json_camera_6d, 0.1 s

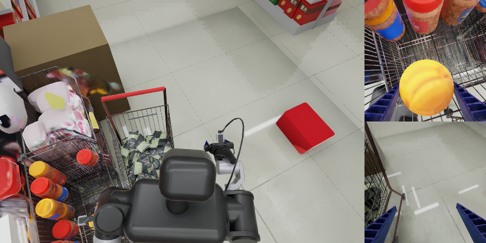R 199 114 1296, -12 -43 89, 99 -10 9, 103. L -460 539 1171, -51 50 70, -20 -86 47, 89. Camera 1421, 2 -48 -87
{"right": {"position": [0.199, 0.114, 1.296], "rotation": [-0.056, -0.897, -0.438, 0.991, -0.105, 0.087], "gripper": 0.103}, "left": {"position": [-0.460, 0.539, 1.171], "rotation": [-0.833, -0.101, -0.543, -0.201, -0.861, 0.468], "gripper": 0.089}}

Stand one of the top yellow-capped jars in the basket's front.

{"right": {"position": [0.199, 0.114, 1.296], "rotation": [-0.056, -0.897, -0.438, 0.991, -0.105, 0.087], "gripper": 0.103}, "left": {"position": [-0.459, 0.542, 1.175], "rotation": [-0.837, -0.102, -0.538, -0.200, -0.858, 0.473], "gripper": 0.048}}
